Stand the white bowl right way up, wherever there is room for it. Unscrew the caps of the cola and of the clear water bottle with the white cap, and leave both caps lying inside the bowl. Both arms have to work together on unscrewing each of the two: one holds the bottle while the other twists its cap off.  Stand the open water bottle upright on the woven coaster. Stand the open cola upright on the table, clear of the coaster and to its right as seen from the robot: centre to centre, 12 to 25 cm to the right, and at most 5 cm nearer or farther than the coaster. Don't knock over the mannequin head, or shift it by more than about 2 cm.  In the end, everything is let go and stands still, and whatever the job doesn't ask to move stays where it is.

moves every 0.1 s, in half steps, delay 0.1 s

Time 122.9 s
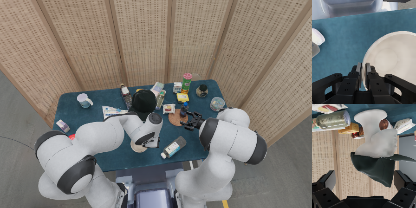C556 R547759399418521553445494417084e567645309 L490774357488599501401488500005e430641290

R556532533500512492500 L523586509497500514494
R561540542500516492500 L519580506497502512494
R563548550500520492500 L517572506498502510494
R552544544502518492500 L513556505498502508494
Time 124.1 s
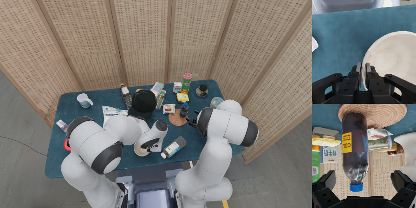C556 R564778416438532572424497435084e568652327 L494794358481598500402481499005e450645305

R494526527501506494500 L507520504
R495520523501504494500 L507520504
R493520521501504494500 L505520503
R491518521501504494500 L505520503
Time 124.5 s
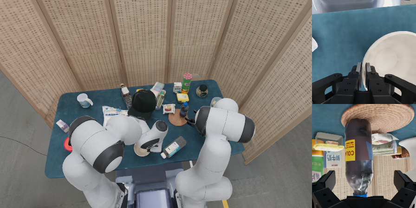C556 R563781419440533573422497438084e567654330 L494795358481598500402481499005e451645306

R491518521501504494500 L505520503
R491518521501504494500 L505518503
R492514519503504495500 L505518505
R495510515503502495500 L505516505
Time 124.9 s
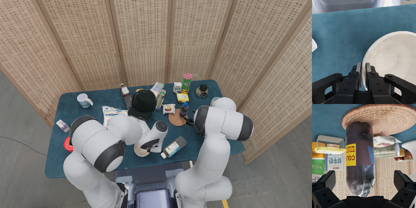C556 R562783421442534574420498439084e567655332 L494796358481598500402481499005e451646306

R497506512 L505514505
R500504510 L505514505
R500502510 L505514505
R500502510 L505512503
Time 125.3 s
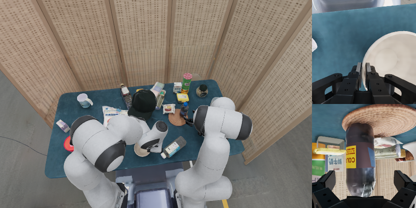C556 R562784421443534575420498440084e567656333 L494797358481598500402481500005e452646306

R498502508 L503510503
R497502503 L500506502
hold
L496500501
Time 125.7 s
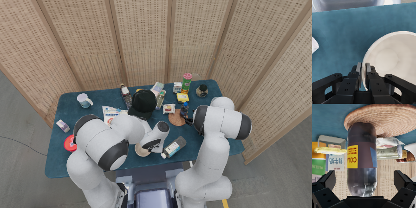C556 R562785422444534575420500440084e566656333 L495798358480598500402480500005e454647308

L496500499
L496500499
L497500497
L497500497
L497500497
L497500497
L497500497
hold
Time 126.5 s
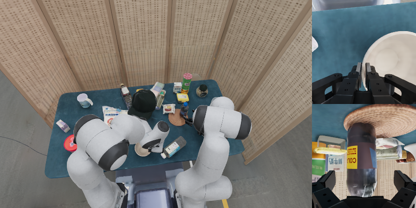C556 R561785422444534575420500440084e566656333 L495798358480598500402480500005e454647308

hold
hold
R494506517 L498498498500500502524
R486514536 L498498498500500502524
R476520546 L500496500500500500523
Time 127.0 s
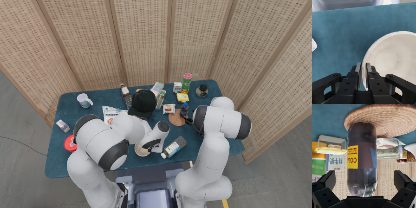C556 R562785423444534575420500440084e566656334 L494798358479598500402479500012e454647308

R469526549 L506492501500500498513
R466528544 L510480502
R471526539 L512466503
R477520532 L516444501
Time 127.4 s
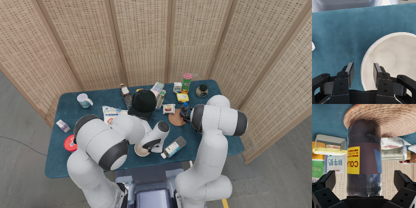C556 R558787429444534576420501440084e565659337 L494798358478598499402478500030e454647307

R481516529 L520426500
R487512524 L527410500
R488510520 L529400498501498494500
R491508514 L533398499502496492500
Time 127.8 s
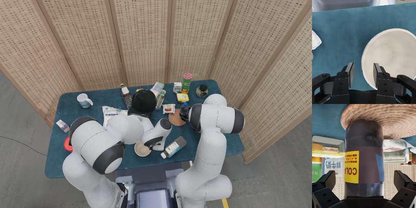C556 R555789432444534575420501440084e564661340 L496791359477597500403477500030e450645304

R494506511 L535400499500492492500
R496504507 L539404500498490491500
R497502505 L541408501498488489500
R497502505 L544410503498486489500
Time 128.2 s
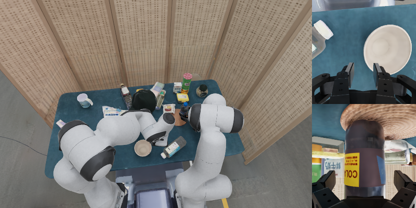C556 R555790433444534575420501440084e563662341 L500777361478597501403478498030e444643299

R497502505 L546412504498484489500
R495502505498500502460 L550414507498484489500
R495502505498500502460 L552416507498484489500
R497500503498500502460 L556418508498482489504
